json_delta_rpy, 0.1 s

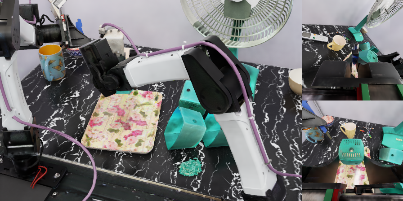R 299 162 172, 93 22 -29, 24 -97 1, 83. L 406 304 202, 66 -75 -9, -60 -59 54, 11. Camera -475 -183 714, 76 23 -61, 30 -95 0

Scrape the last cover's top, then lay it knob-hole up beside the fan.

{"right": {"position": {"x": 0.1, "y": -8.7, "z": 11.4}, "rotation": {"roll": 0.3, "pitch": 0.6, "yaw": -0.2}, "grip": 0.49}, "left": {"grip": 0.00}}
